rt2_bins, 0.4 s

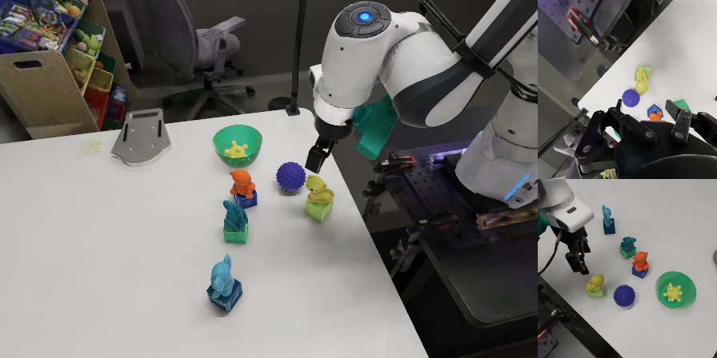R 380 -89 223, -5 -25 -97, 69 69 -22, 87. Camera 611 400 726, -14 -66 -74, -98 21 0

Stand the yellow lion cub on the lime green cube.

1 128 128 128 128 128 128 0
